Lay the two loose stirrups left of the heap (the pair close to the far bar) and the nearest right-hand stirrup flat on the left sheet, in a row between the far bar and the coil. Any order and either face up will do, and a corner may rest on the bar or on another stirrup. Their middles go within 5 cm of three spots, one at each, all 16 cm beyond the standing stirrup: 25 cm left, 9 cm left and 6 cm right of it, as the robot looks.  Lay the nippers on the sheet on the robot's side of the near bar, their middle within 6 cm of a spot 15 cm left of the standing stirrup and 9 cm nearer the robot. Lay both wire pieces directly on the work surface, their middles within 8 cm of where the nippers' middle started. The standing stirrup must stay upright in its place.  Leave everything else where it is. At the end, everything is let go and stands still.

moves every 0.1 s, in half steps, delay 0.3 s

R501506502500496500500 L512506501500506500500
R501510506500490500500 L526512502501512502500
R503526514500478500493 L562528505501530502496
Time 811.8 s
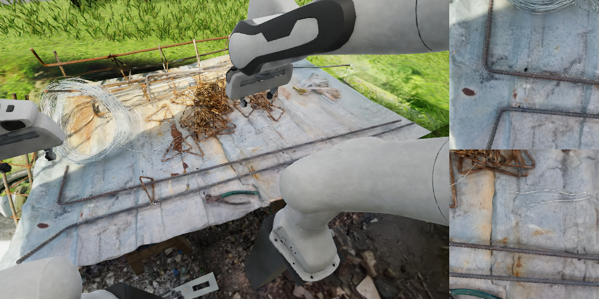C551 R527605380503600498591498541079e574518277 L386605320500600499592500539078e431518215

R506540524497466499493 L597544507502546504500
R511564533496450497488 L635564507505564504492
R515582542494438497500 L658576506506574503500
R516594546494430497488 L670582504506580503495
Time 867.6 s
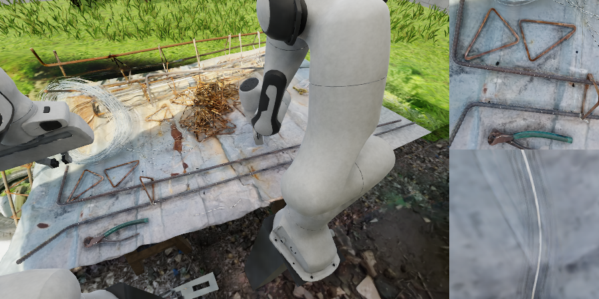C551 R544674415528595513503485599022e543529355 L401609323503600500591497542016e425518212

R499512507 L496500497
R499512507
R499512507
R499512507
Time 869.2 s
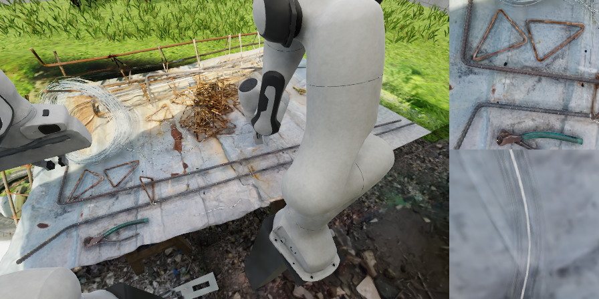C551 R544675416529595514502485599012e541530356 L399609322499600500591501541016e426519211

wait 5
R498502501497500499495
R498502501497500499495
hold
hold
hold
hold
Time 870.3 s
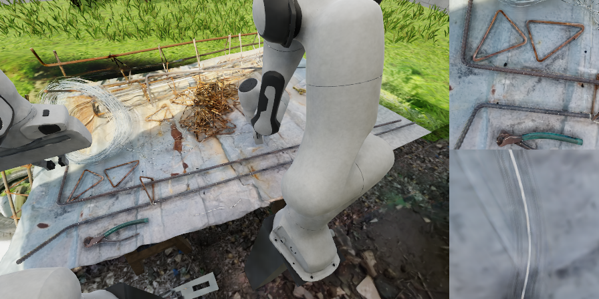C551 R544675416529595514502485599003e541530356 L399609322499600500591501541016e426519211

hold
R499502498497500499496
hold
hold
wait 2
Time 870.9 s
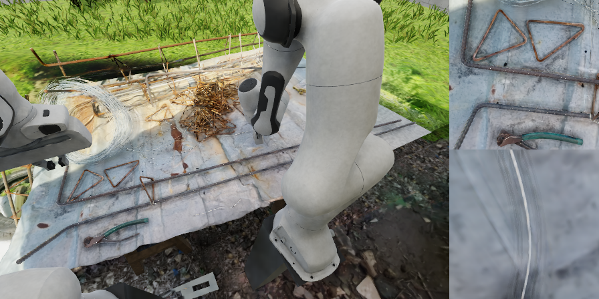C551 R544675416529595514502485599003e541530356 L399609322499600500591501541016e426519211

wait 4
R500492496
R501482493
R500456482
R501428472
R497408461
R497394447
R498406445
R500422445
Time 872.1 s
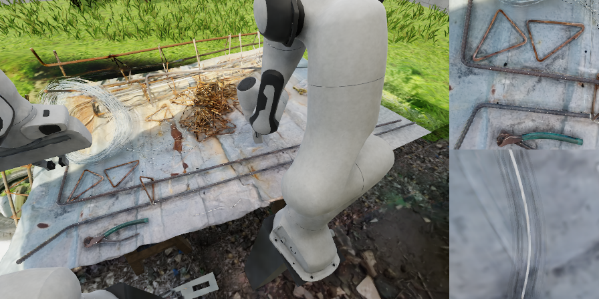C551 R543673416530594514502485599003e542528354 L399609322499600500591501541016e426519211

R503446455
R508466464
R509478470
R509484475
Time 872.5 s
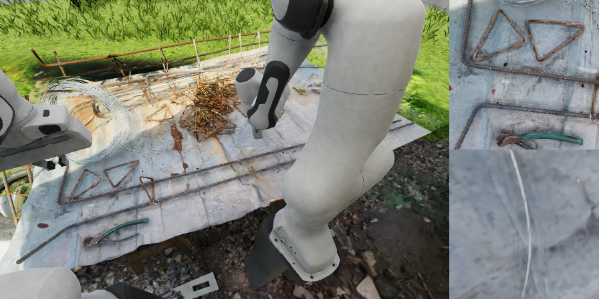C551 R541662412530594515502484599003e547521345 L399609322499600500591501541016e426519211

R508484477
R508484480
R507484483
R505486488
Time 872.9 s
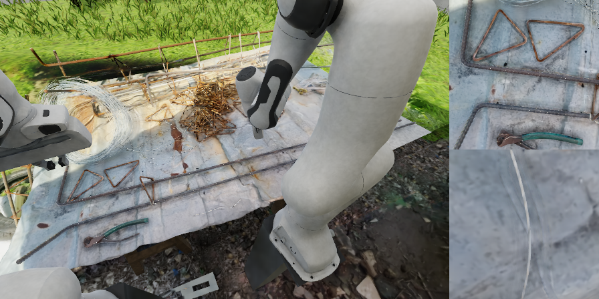C551 R541661411530594514502485599003e548520342 L399609322499600500591500541016e426519211

R502490492
R501496497
hold
R499504503
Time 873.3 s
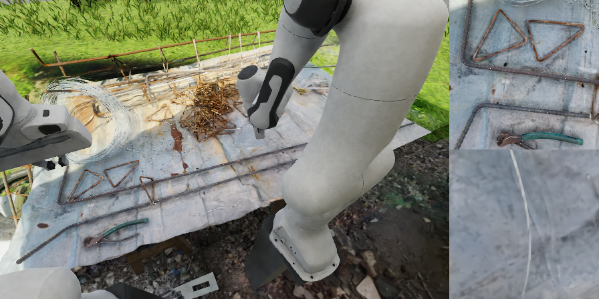C551 R542659409530595513502486599003e549519340 L399609322499600500591500541016e426519211

R499506503
R499506503
R499506503
R499506503
